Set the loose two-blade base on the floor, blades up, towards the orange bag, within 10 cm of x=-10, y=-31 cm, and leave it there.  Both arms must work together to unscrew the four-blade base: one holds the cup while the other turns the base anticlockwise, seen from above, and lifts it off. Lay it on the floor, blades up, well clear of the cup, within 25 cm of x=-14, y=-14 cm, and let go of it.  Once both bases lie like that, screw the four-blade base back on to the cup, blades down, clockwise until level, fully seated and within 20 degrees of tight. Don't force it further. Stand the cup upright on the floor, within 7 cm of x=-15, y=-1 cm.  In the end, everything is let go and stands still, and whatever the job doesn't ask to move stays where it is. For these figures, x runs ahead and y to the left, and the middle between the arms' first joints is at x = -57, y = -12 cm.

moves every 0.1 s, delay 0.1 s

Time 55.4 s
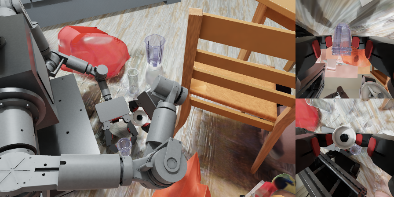C549 R490731414466585541554553435059e505638304 L471779396538544419591499542049e370695489

L500502500
L499505500
L499506500
L500504500
L501502500500500500540
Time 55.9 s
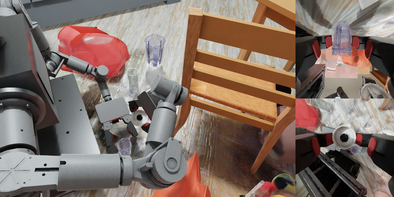C549 R490731414466585541554553435059e505638304 L471780397538544419591499542049e371695489

L501500500500500500540
L500500500500500500540
L500500500500500500523
L500500500500500500532
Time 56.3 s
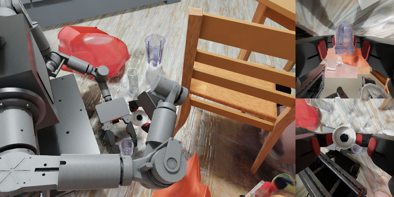C549 R490731414466585541554553435059e505638304 L471781397538544419591499542101e372695489

L500500500500500500508
hold
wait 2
L499495503
L497491507
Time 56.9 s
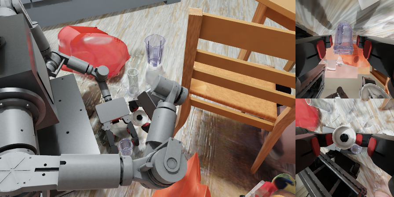C549 R490731414466585541554553435059e505638304 L471779397539543419591499542106e370695490

L495484513
L494479518
L502471524499499499500
L510466529498497498500
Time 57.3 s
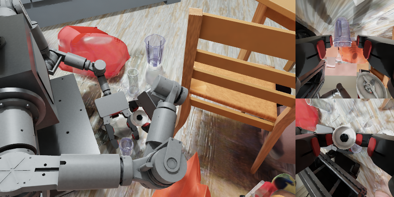C549 R490731414466585541554553435059e505638304 L471770404539543419590498543106e365695495

L516462532494494495500
L518462533491491493500
L519461531490490493500
L518462530490491493500
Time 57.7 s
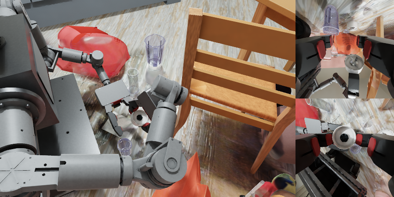C549 R490731414466585541554553435059e505638304 L478756416550532420585497552106e360695498

L519464514491492493500
L519469498493493495500
L513480490495495497500
L509486489496496497500
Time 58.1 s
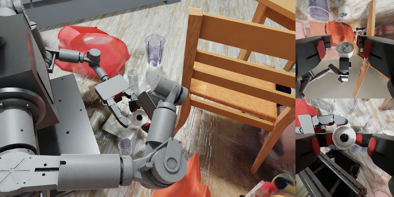C549 R490731414466585541554553435059e505638304 L485742420561518423579495561106e356696495

L505494495498498498500
L501499498
hold
hold
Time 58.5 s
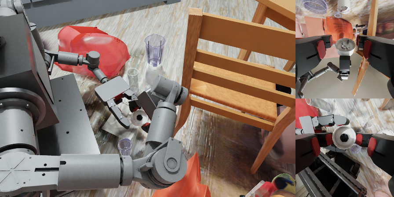C549 R490731414466585541554553435059e505638304 L486740418563515424578496563106e355697492

hold
L501492500
L503485499
L503484499499500499500
L502487499
L502492499500500499460
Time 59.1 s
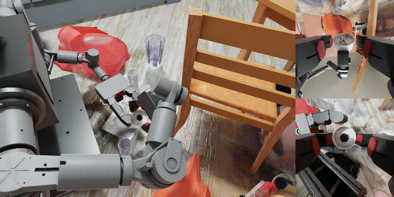C549 R490731414466585541554553435059e505638304 L488734418563514424577495563106e354697493

L502498498500501499460
L502500498500500500460
L501500498500500500460
L501501499500500500460
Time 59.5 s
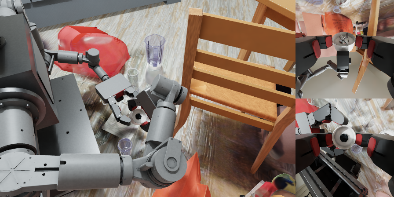C549 R489730415465584541554554436059e505638305 L489733417563513423578495563064e355697493

L501500499500500500460
L501500499500500500460
L501501499
L502501498
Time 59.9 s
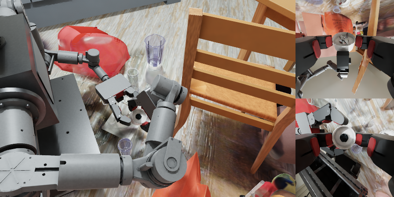C549 R489731415465584541554554436059e505638305 L489733416563513423578495563064e355697493

L502500498
hold
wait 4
R501499500500500500540
R501498499500500500540
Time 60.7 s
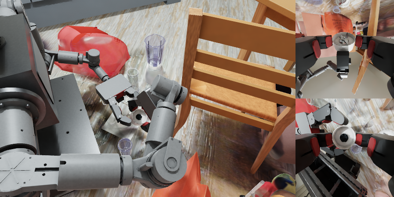C549 R489731415466585541555553436059e505638305 L489734416563513423578495563064e356697492

R502496498500500500540
R502495498500500500516
R502495497500500500527
R502495497500500500507
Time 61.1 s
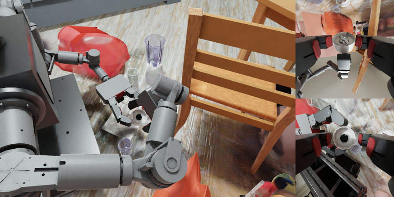C549 R490729414466585541554553435105e505637304 L489733415563513423578495563064e356697492

R506488494
R508480491
R512471486
R514467483
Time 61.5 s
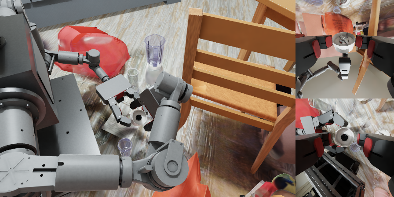C549 R494722410466585541554553435106e506633301 L489734415563513423578495563064e356697492

R513470485
R510475488
R505487494
R501496498
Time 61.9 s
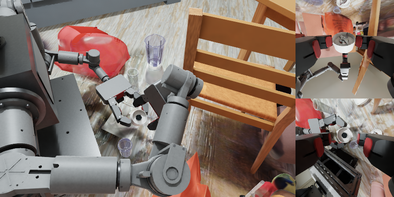C549 R498712406466585541554553434106e507628298 L489734415563513423578495563064e356697492

hold
hold
L500500500512502485490
L500500500524505471490
L500500499530507463490
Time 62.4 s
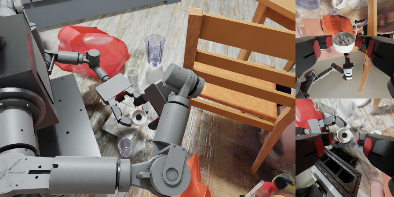C549 R498711405466585541554553435106e508627298 L489734416563514424577476559064e356697492

L500500499533507459490
L500500500534507458490
L500501500534507458490
L500500500534507458490
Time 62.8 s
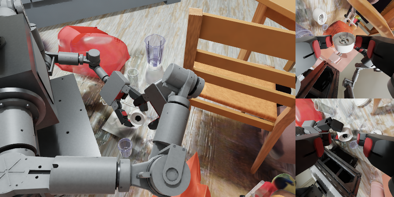C549 R498711405466585541554553435106e508627298 L490734416563513423546415524064e356697489

L500499500534507458490
L500500500534507458490
L500500499534507458490
L500500500534507459490
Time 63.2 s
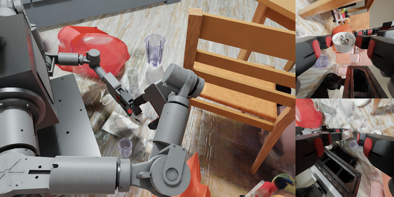C549 R498711405466585541554553435106e508627298 L490734416563513423478408467064e357698486

L500500500534507459490
L500500500534507458490
L500500499534507458490
L500500500532506461490
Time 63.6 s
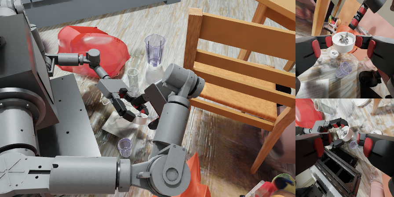C549 R498711405466585541554553435106e508627298 L490734416562514423434455439064e357698485

L499500500530506463490
L500500500516504480490
L500500500503501495490
hold
